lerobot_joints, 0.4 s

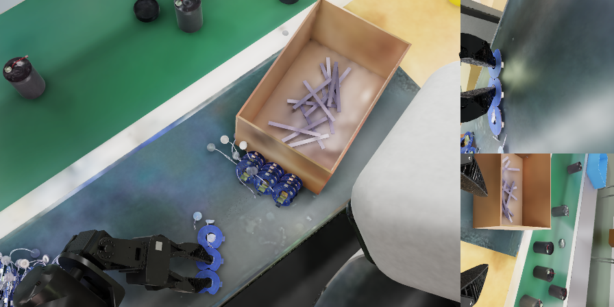R joints 33 -7 -60 -139 -2 43 78, 261 -446 222, 75 31 -58, 37 -93 -2, 92. L joints -46 59 -86 -92 -172 20 62, 231 151 14, -44 -51 -74, 76 -65 0, 29. Camera 130 169 958, 26 -20 -95, -60 -80 0
{"right_j1.pos": 32.5, "right_j2.pos": -6.9, "right_j3.pos": -60.5, "right_j4.pos": -138.7, "right_j5.pos": -2.4, "right_j6.pos": 42.8, "right_j7.pos": 78.4, "right_grip.pos": 100, "left_j1.pos": -46.5, "left_j2.pos": 58.5, "left_j3.pos": -85.6, "left_j4.pos": -92.4, "left_j5.pos": -171.8, "left_j6.pos": 19.6, "left_j7.pos": 61.7, "left_grip.pos": 31}

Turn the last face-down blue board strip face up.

{"right_j1.pos": 32.5, "right_j2.pos": -6.9, "right_j3.pos": -60.5, "right_j4.pos": -138.7, "right_j5.pos": -2.4, "right_j6.pos": 42.8, "right_j7.pos": 78.4, "right_grip.pos": 100, "left_j1.pos": -47.2, "left_j2.pos": 63.2, "left_j3.pos": -84.4, "left_j4.pos": -101.9, "left_j5.pos": -164.1, "left_j6.pos": 4.9, "left_j7.pos": 61.3, "left_grip.pos": 18}
